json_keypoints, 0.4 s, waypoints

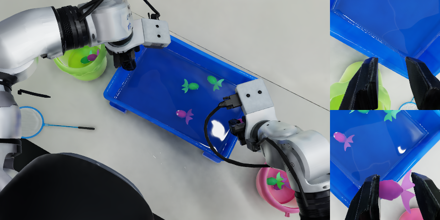R 296 -121 127, 31 30 -90, 68 -73 -1, 36. L 318 138 118, 0 -9 -100, -84 -54 5, 32. Camera 111 -44 744, 22 11 -97, 44 -90 0
{"right": {"points": [258.4, -157.3, 234.5, 277.1, -100.4, 126.8, 315.2, -141.2, 126.3]}, "left": {"points": [318.9, 148.8, 237.5, 296.6, 124.2, 119.3, 340.1, 152.3, 116.6]}}

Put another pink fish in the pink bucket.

{"right": {"points": [233.9, -269.2, 246.9, 222.3, -228.4, 131.8, 266.8, -253.0, 129.9]}, "left": {"points": [303.6, 30.6, 197.4, 268.2, 7.8, 82.0, 319.1, 19.2, 76.1]}}
